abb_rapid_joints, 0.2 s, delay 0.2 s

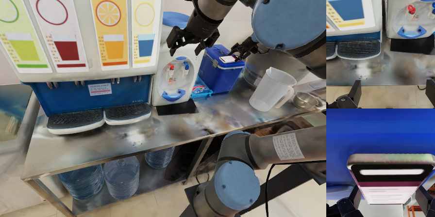R joints -90 -131 -65 -73 131 -271, 757 -258 295, 0 66 -75, -100 -1 -1, 76. L joints -46 -53 -110 -85 71 40, 371 360 537, 48 1 -88, 0 -100 -1, 87. Camera -79 616 765, 65 -31 -69, -32 -94 12
T_ROB_R: MoveAbsJ [-89.7,-131.2,-65.0,-73.1,131.0,-271.2], vmax, fine, tool0;
T_ROB_R: g_MoveTo 75.9;
T_ROB_L: MoveAbsJ [-46.1,-53.1,-110.2,-84.8,71.2,39.5], vmax, fine, tool0;
T_ROB_L: g_MoveTo 87.0;

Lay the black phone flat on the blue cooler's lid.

T_ROB_R: MoveAbsJ [-89.7,-131.2,-65.2,-73.0,131.0,-271.1], vmax, fine, tool0;
T_ROB_R: g_MoveTo 87.6;
T_ROB_L: g_MoveTo 87.6;
